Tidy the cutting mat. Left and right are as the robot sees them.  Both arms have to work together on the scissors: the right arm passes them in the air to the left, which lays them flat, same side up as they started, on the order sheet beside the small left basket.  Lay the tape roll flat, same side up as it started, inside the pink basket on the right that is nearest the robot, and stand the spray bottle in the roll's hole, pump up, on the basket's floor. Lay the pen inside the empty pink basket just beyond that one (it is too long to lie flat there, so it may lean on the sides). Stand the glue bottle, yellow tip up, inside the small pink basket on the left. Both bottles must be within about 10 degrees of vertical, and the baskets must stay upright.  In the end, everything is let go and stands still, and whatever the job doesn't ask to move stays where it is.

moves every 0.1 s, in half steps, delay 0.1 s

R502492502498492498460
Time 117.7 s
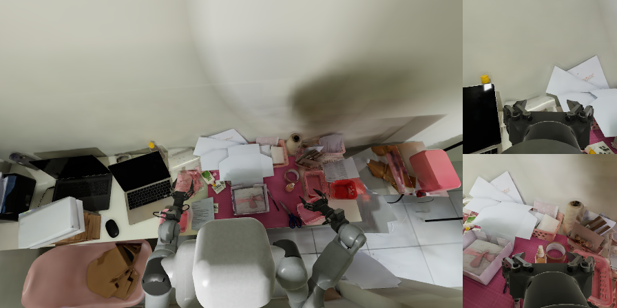C568 R594793313464560572589500545090e573772187 L430790333510526596599498490090e417770173

R507486503495482497460
R516478511495472493460e614442508
R525474515492466491472e636420516
R530478518489464488484
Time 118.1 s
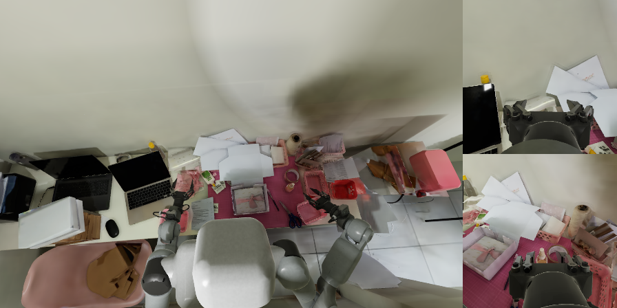C568 R596789314453563562580500560038e587764191 L430790333510526596599498490090e417770173

R532474526489464488494
R534472536489464488500e623402565
R536468546491464487500e622378572
R535484554489470484500
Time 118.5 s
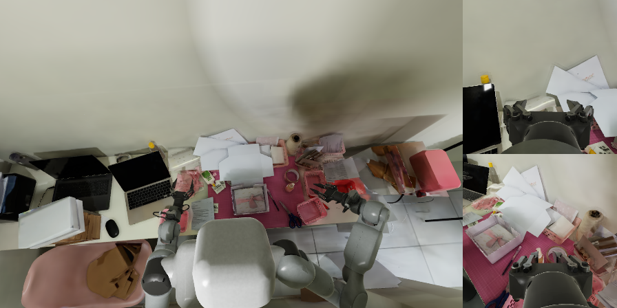C568 R602783320444569546562498578032e610748202 L430790333510526596599498490090e417770173

R531492563488476482500
R522492559491480485500e561406584
R510506561493486487500e549406572
R503534556489492486500
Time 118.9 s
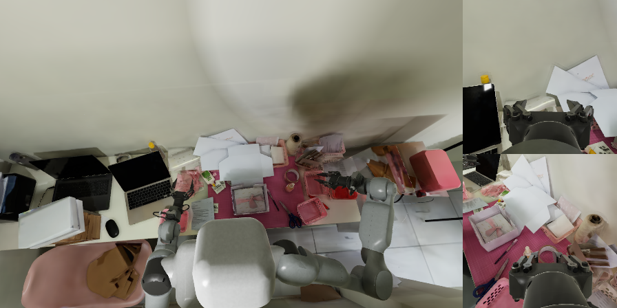C568 R607782333446577535551497586032e624730218 L430790333510526596599498490090e417770173

R497542556487494486500
R492546553489498488500
R487552547493502487500
R485558538491506487500
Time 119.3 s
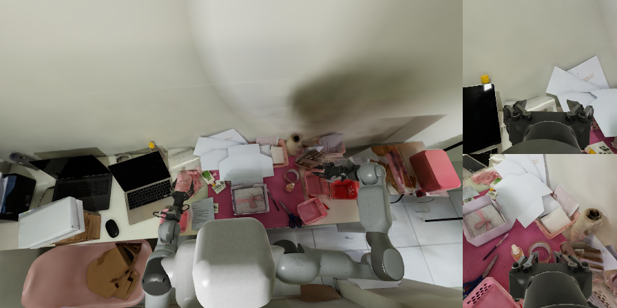C568 R606790343452582530550498586032e628719230 L430790333510526596599498490090e417770173

R489538518493502493500
R488542513493504493500
R490560520494512491500
R483572518492512491500
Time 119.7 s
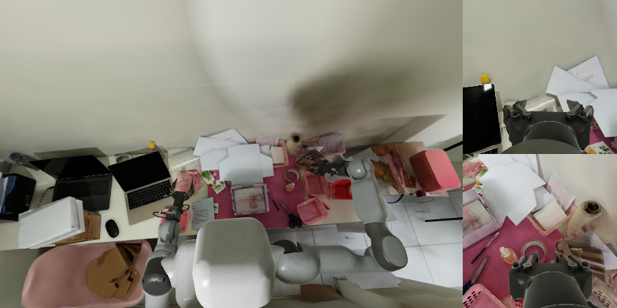C568 R604799349458586530556498583032e629712237 L430790333510526596599498490090e417770173

R487546507493506495500
R492548500493506493500
R492562510493514493500
R488570502491512494500
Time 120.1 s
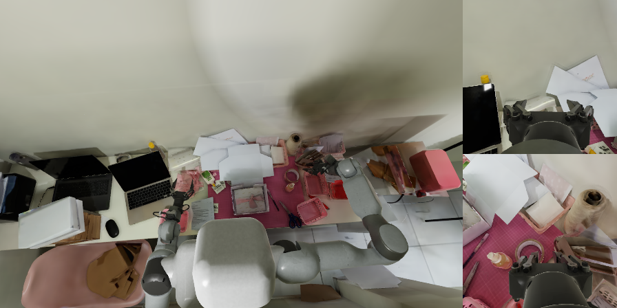C568 R602810353464588531563499578032e629706245 L430790333510526596599498490090e417770173

R493552497493506493500
R497542495495506495500
R499540496495506497500
R499538494496504499500
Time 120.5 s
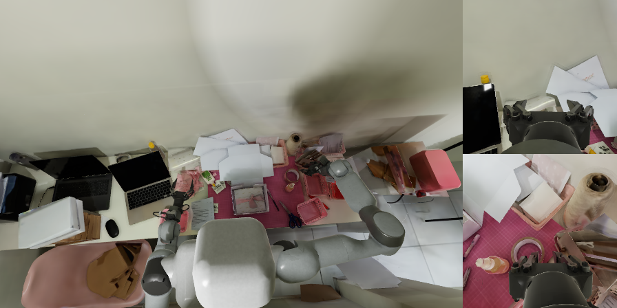C568 R600820354469590530568500573032e627700253 L430790333510526596599498490090e417770173

R501530496496504499500
R501524496496504499500
R500520498e498504509
R500516498500502498500e499506506
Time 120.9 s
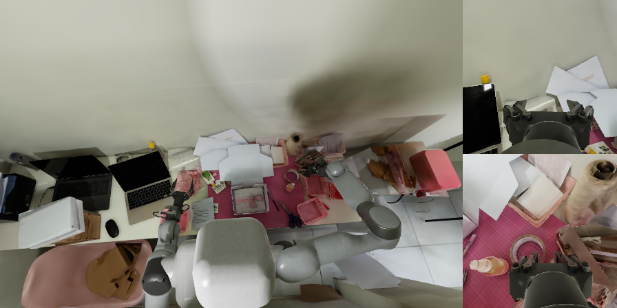C568 R600825354470591529570501571032e626699257 L430790333510526596599498490090e417770173

R502516498
R499516494498502498500
R498512498
R500512498498502498500
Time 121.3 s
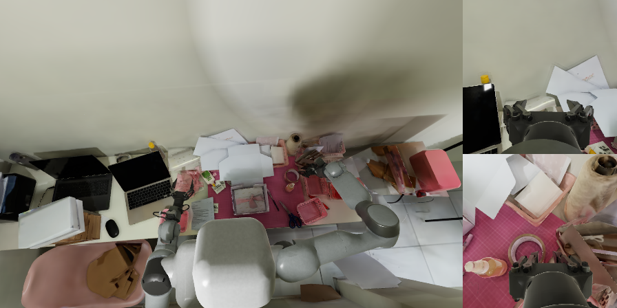C568 R600827354471591529571500570032e626700259 L430790333510526596599498490090e417770173

R500510498
R502506498
R502504498
hold
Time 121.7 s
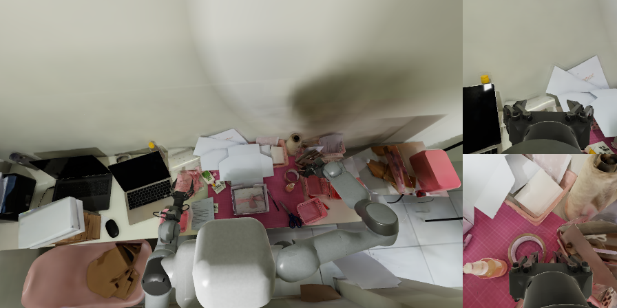C568 R600828354472591529572500570032e625700261 L430790333510526596599498490090e417770173

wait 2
R496518503
R493536505
R492548502
R494550501
R496540501
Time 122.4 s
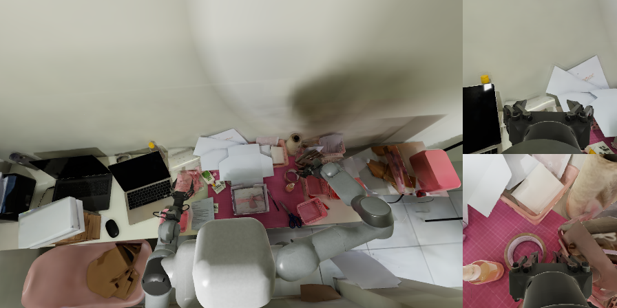C568 R599836355471591530572500569032e623700267 L430790333510526596599498490090e417770173

R496530501
R496516501498500500467
R498506500498500500467
R498500500500500500480
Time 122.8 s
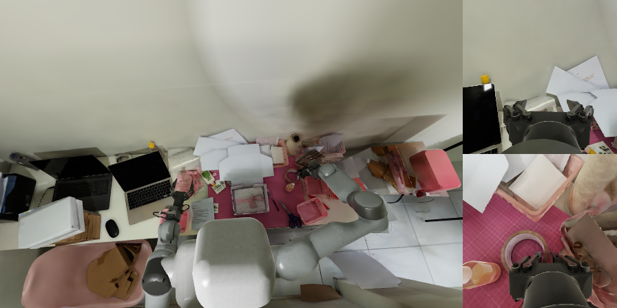C568 R598840355472592528572501569009e621701271 L430790333510526596599498490090e417770173

R498500500500500500492
R498498500500500500492
R500498500500500500492
R498486500
R498474500
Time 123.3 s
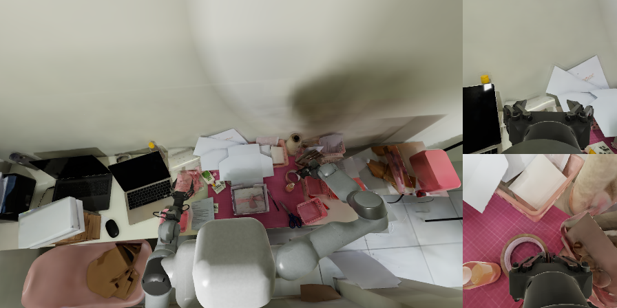C568 R598840355472592528572501569009e622701270 L430790333510526596599498490090e417770173

R499454504
R501444504
R499428506
R499420506
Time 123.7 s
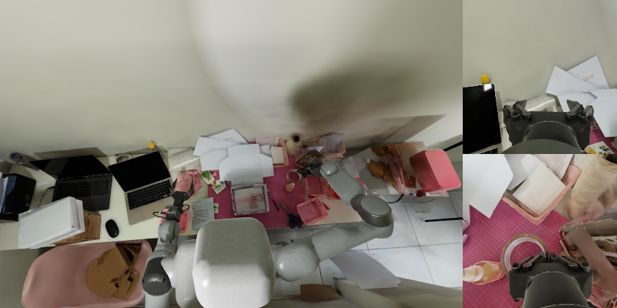C568 R598830354473592527572501570009e624699264 L430790333510526596599498490090e417770173

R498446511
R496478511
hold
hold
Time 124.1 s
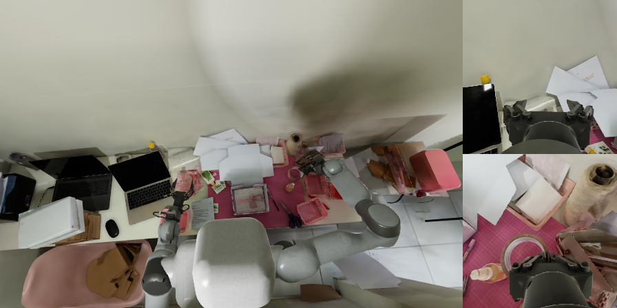C568 R598823356472592528572501569009e626700256 L430790333510526596599498490090e417770173

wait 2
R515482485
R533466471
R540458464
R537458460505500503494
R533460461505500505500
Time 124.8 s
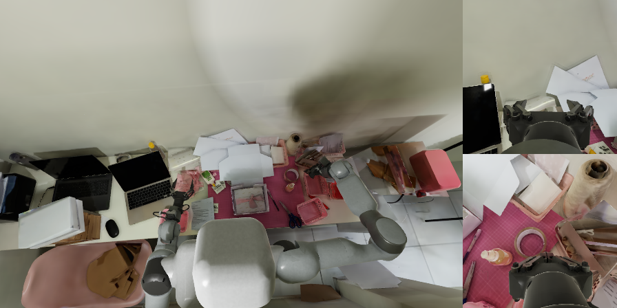C568 R606816347472592526570501571000e629706244 L430790333510526596599498490090e417770173

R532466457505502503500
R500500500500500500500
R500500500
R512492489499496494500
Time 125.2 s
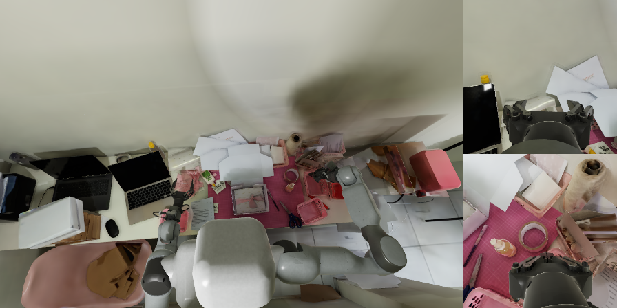C568 R608814342472593526569501572000e629714234 L430790333510526596599498490090e417770173

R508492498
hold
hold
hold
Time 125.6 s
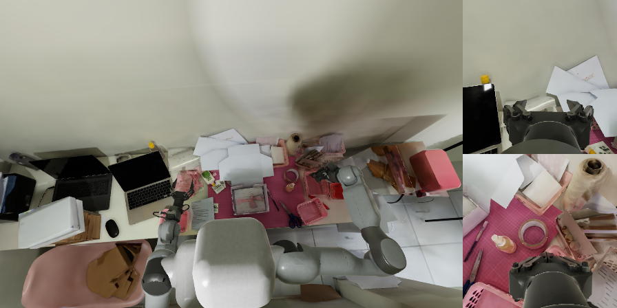C568 R609813342472592527570500571000e629714234 L430790333510526596599498490090e417770173

hold
R494506499500490500532
R489512498500482498532
R487518494497474495524
R482522491497468495507
R484524491495466495500
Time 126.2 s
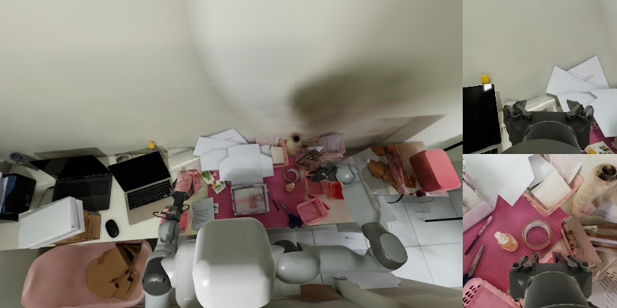C568 R606815342469592523556498583030e629710239 L430790333510526596599498490090e417770173

R484526489495466495500
R486526491496466493500
R484526489496466493500
R484526491495466493500
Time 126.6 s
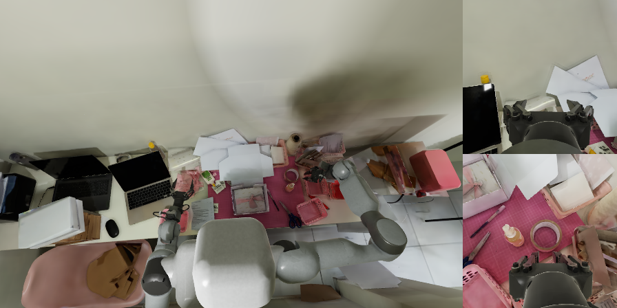C568 R602820341468594514534498594030e628702250 L430790333510526596599498490090e417770173

R484524491495464495500
R484524491497464495500
R486526491496466493500
R490518492497480495500
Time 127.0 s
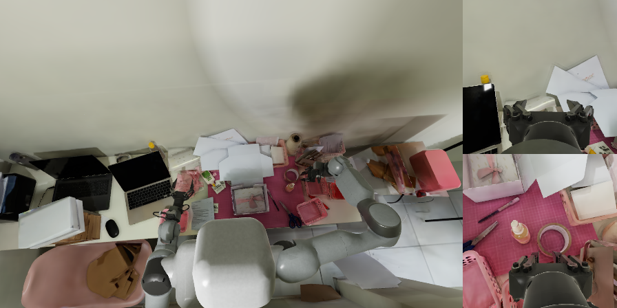C568 R598823340468595506513498599030e625697260 L430790333510526596599498490090e417770173

R493516493497484496500
R490516492497480496500
R491516494497480496500
R493510497498486498500
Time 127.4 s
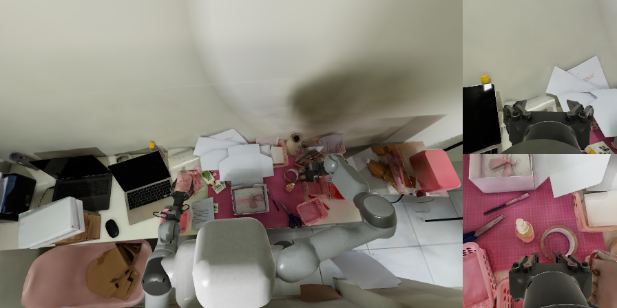C568 R596826339470595500497499600030e623695267 L430790333510526596599498490090e417770173

R497510496500490498500
R495510497500488498500
R491510494498488498500
R493510495497488496500
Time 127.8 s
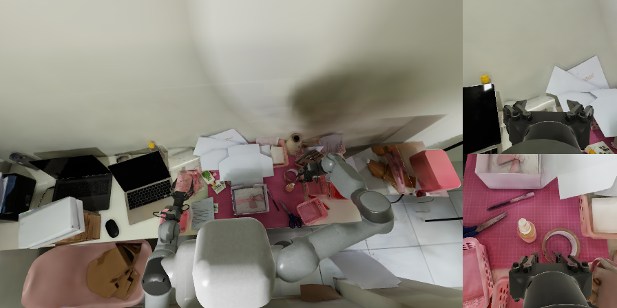C568 R595828338471596497489500599030e621695270 L430790333510526596599498490090e417770173

R493510497500486498500
R496506499500490498500
R500504498
hold
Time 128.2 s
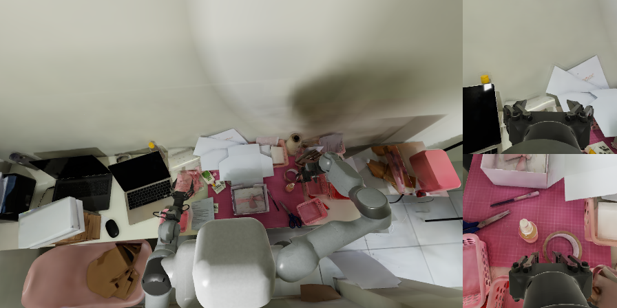C568 R594829338473596495483500599030e620694273 L430790333510526596599498490090e417770173

hold
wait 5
R496518499
R491534498
R491544494
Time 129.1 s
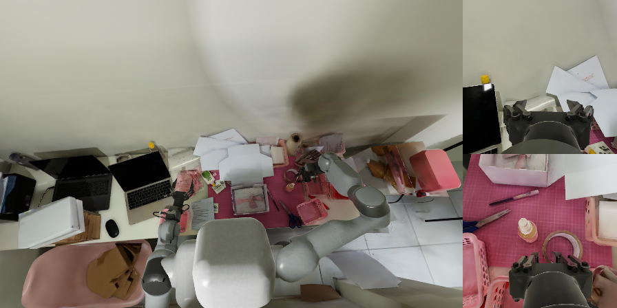C568 R593832338473596495483500599030e619695275 L430790333510526596599498490090e417770173

R491546496
R493536495
R493526495
R496512499500500500469
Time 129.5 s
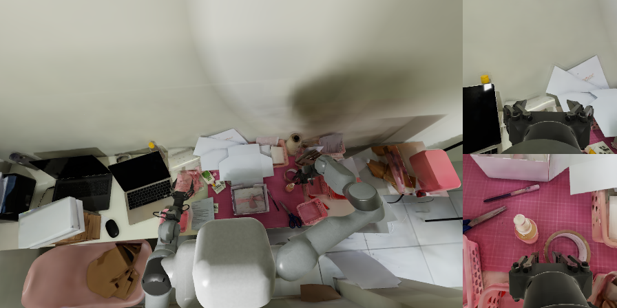C568 R592840337473596495483500599030e617697279 L430790333510526596599498490090e417770173

R498504500500500500469
R498500502500500500481
R498500500500500500493
R498500500500500502493
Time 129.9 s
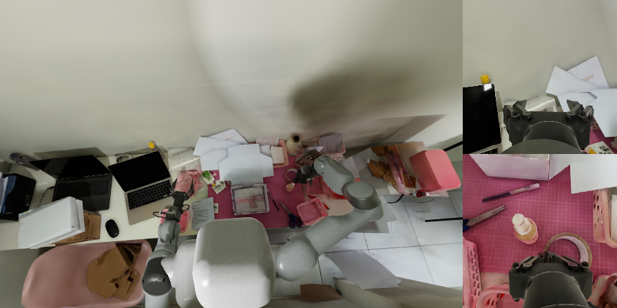C568 R592840337474596495483501599008e616698280 L430790333510526596599498490090e417770173

R498500500500500502493
R498488500
R498474500
R500456502
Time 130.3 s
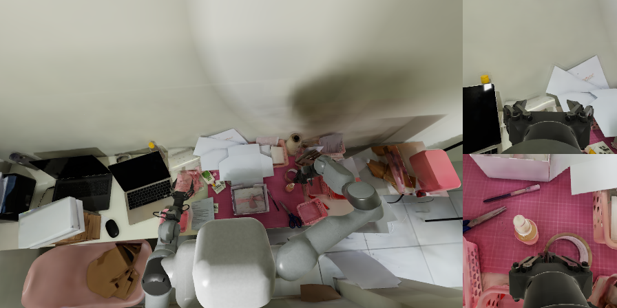C568 R592839337473596494483501598008e617697279 L430790333510526596599498490090e417770173

R501444504
R499430506
R497420507
R496448509
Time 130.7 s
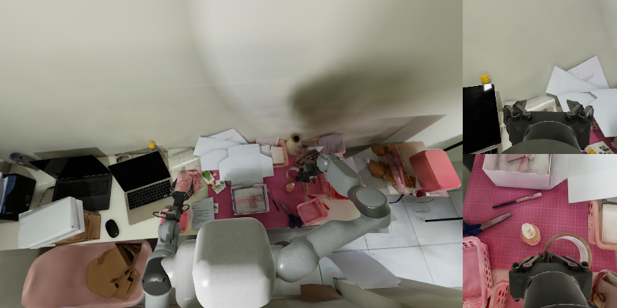C568 R592828336474596493482502598008e620694273 L430790333510526596599498490090e417770173

R496480511
hold
Re505508493
Re505508493
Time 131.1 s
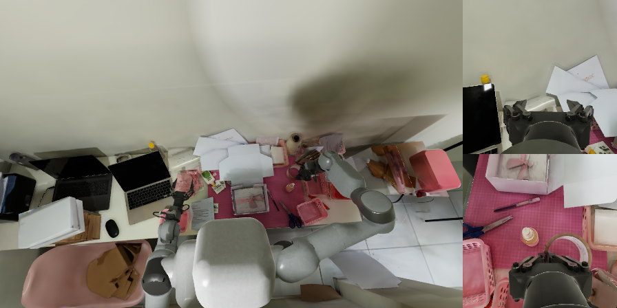C568 R592823338473596495483500598008e621693269 L430790333510526596599498490090e417770173

hold
hold
hold
hold
R509488486500510500493
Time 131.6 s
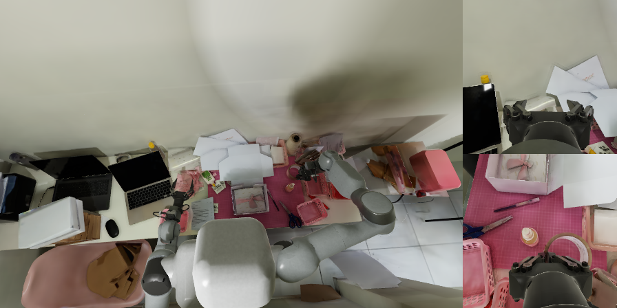C568 R592823338473596495483500599008e623694266 L430790333510526596599498490090e417770173

R517474472500520498493
R520462457500530502493
R520454449503534504493
R518460447505536505493
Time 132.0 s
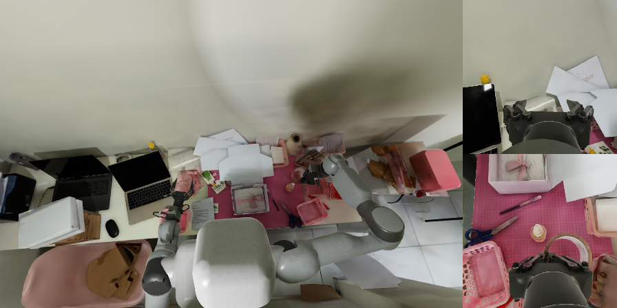C568 R599817327476597497501504600008e627703249 L430790333510526596599498490090e417770173

R507464454508536509493
R500474469507526507493
R504480460505524505493e484550418
R513482442502528502493e480532410
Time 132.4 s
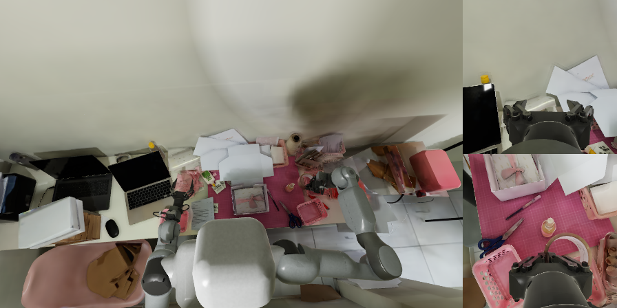C568 R601811320474596506522500598007e627723224 L430790333510526596599498490090e417770173

R515492442500524500493
R512498438500522502493
R515500434500526502493
R512502438500526502493e479488423
